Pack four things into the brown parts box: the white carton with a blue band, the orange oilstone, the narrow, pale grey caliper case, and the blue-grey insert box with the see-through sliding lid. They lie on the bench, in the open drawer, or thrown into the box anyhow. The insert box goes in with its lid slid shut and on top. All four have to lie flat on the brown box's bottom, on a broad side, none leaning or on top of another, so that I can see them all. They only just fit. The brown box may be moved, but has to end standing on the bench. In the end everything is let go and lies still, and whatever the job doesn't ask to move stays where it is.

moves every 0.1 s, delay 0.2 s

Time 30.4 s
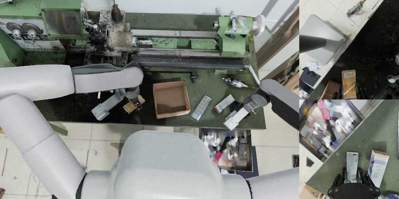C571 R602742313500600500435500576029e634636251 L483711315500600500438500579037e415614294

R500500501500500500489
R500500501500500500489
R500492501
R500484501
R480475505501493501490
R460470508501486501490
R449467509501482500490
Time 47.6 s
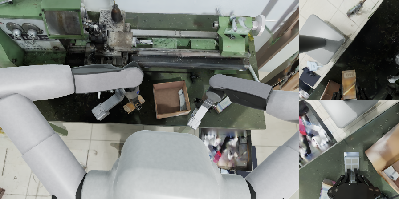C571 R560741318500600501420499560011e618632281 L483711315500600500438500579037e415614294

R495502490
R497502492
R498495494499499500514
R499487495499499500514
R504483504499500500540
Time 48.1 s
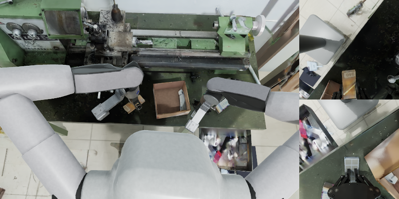C571 R557741315500600501420500560012e618632281 L483711315500600500438500579037e415614294

R508482515500500500532
R507489513501500500520
R502495506501500500505
hold
hold
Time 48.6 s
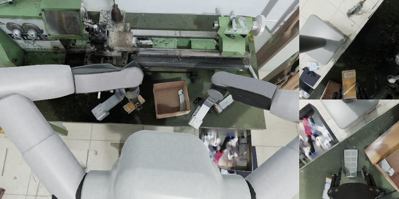C571 R560735317500600499420501559054e619629280 L483711315500600500438500579037e415614294

hold
L501500501e501499501
L506501504501502499490e506498503
L512502509501503499490e512496507
L518502512501504499490e519494510
L523503515502506498490e524493512
L527504516502508498490e529491513
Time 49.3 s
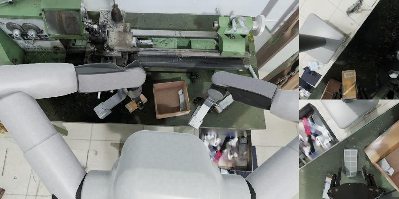C571 R560735317500600500420501559055e619629280 L487712317502600500441501581037e418613296

L530504517501509499490e534491513
L533503517501510499490e538491513
L534503515502512499490e539491511
L533503513502513500490e540491508
L531503510501513501490e541493506
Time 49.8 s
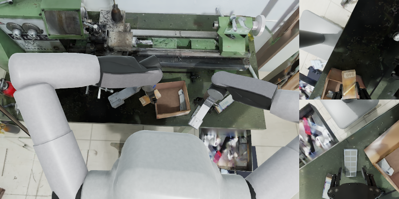C571 R560735317500600500419501559055e619629280 L502714324505600502455501589037e434609301

L529503508500514502490e541494504
L527502505500513502490e539495502
L523501504500512503490e535496500
L519501503500511503490e531497499
L515501502500509503490e526498498
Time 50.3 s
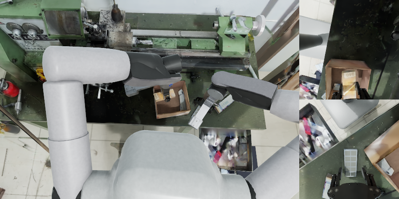C571 R560735317500600500419501559055e619629280 L517715327504600500477500597037e453606303

L510501501500507502490e519499498
L506500501500504501490e511499499
L502500501e505500499
hold
hold
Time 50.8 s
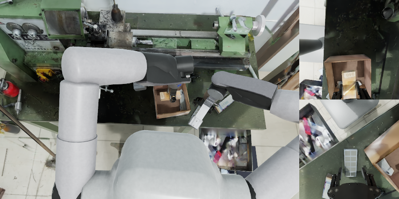C571 R560735317500600500419501559055e619629280 L523716326501600500490501599037e463606302

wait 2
L499513496
L497527490500501500490
L495537482
L496527485e492524510
L498527491e493529511
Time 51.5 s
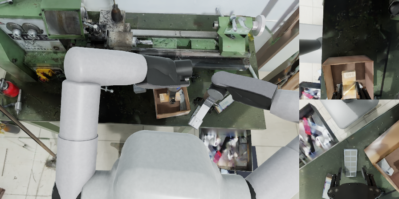C571 R560735317500600500419501559055e619629280 L522722325501600501490499600037e463609304

L502533496
L501537496
L500526497
L499514498e495520504
L500506499500501500514e494514503
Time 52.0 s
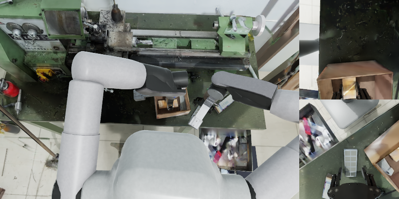C571 R560735317500600500419501559055e619629280 L521737323501600500491500600037e463620308

L501503497499500500508
L501501498500500500506
hold
L501501498
L501501498
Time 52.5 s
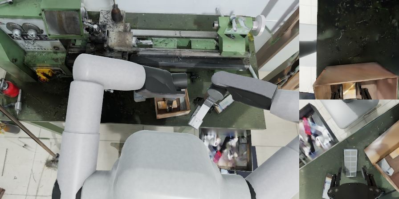C571 R560735317500600500419501559055e619629280 L521739323500600501491499600046e462624308

L500494498
L500488499
L497491515500500500461
L495498531500500500461
L494501530501499500474
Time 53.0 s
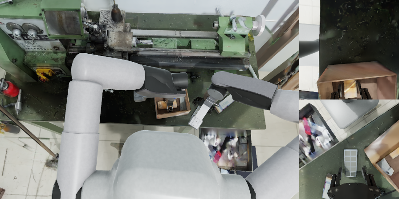C571 R560735317500600500419501559055e619629280 L521737323500600500492501600040e461624308

L497500514501499500487e498506501
L499501503e497506501
hold
hold
hold
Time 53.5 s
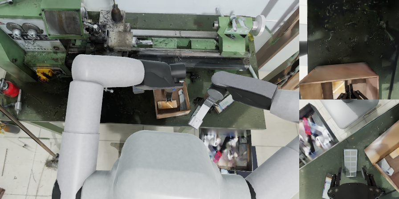C571 R560735317500600500419501559055e619629280 L520737331501600500491500600000e462625309

L500509500
L500519500
L500515497500501501514
L500506495500501501507
L500499493501500500528e493506501
L501497489500500500522e491505501
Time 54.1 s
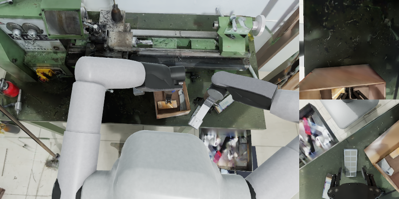C571 R560735317500600500419501559055e619629280 L520741330500600500491500600005e462628309

L502497486499500500516
L503497486
L502498489
L501500492
L500488499
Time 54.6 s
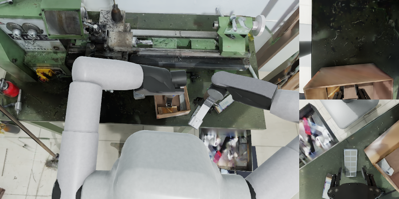C571 R560735317500600500419501559055e619629280 L521740326500600501491499600030e460628309

L499476502
L500466506500500499525e500469495
L499463505501500500525e501465493
L498462506502501501516
L499462503
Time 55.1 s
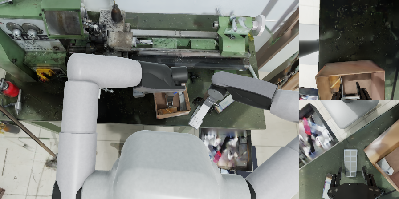C571 R560735317500600500419501559055e619629280 L521731325501600499491501600045e458621308

L491458501497496496500
L483455498492492493500e472465485
L486471501495494495500e482475489
L493489505
hold
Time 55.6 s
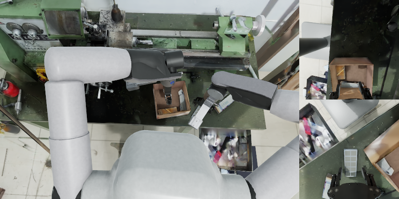C571 R560735317500600500419501559055e619629280 L517711325506600492486508599054e452608304

hold
hold
L500500497499499499500e497501500
L502501489494495496500e489506502
L504500478487490491500e478513503
L506499468481486487500e467520503
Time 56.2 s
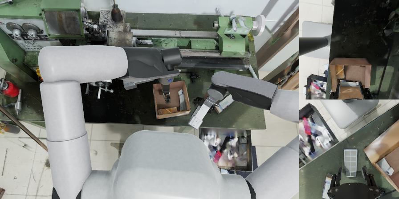C571 R560735317500600500419501559055e619629280 L517710324508599491484510598054e449607303

L509493464476483483500e459526501
L511485462472479480500e452532497
L510476466470476478500e446536491
L506467474468474477500e443539483
L502460485467473476500e443540475
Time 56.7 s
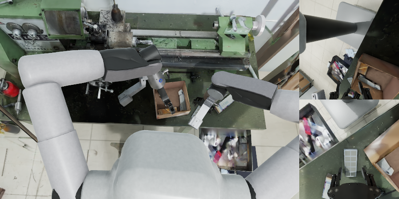C571 R560735317500600500419501559055e619629280 L521705308541582460465554577054e431618303

L494455497467472476500e445539467
L485454507468471476500e447536459
L475455517470471478500e452530453
L466460523473472480500e458524450
L460465526476474481500e465518449
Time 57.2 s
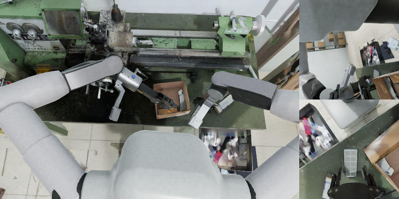C571 R560735317500600500419501559055e619629280 L519682305587528459475596513054e404635289

L457472526479476484500e472512451
L458478524483479487500e479507456
L462484519487483489500e485503463
L470489514490487492500e490501472
L482494508494492496500e494500483
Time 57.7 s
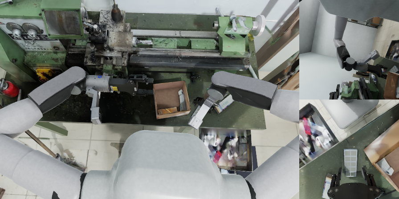C571 R560735317500600500419501559055e619629280 L500665318600492495507595471054e388642267

L493498502498497499500e498500493
hold
hold
hold
hold
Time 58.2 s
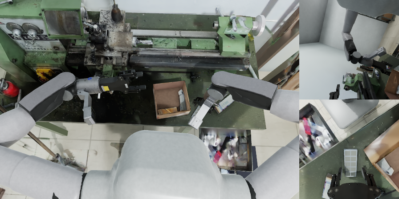C571 R560735317500600500419501559055e619629280 L494663321599486506515593465054e386642260

R498503495
R495505490
R494507486
R496506488
R498510493
R500514498
R501511499
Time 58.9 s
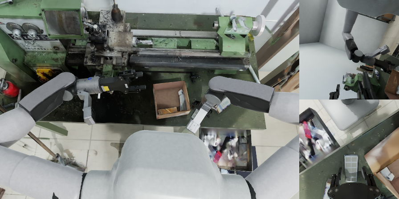C571 R557737313500600500419500559055e619630280 L494663321599486506515593465054e386642260

R502508499
R501508500
R502506500500500500473
R501503500500500500473
R501501500500500500482
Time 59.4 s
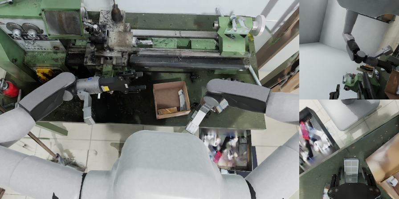C571 R557741313500600500419500559050e618632281 L494663321599486506515593465054e386642260

R501501500500500500488
R501501500500500500488
R501501500500501500488
R501493500
R501485500
R499471501501498507490
R498462502502497514490
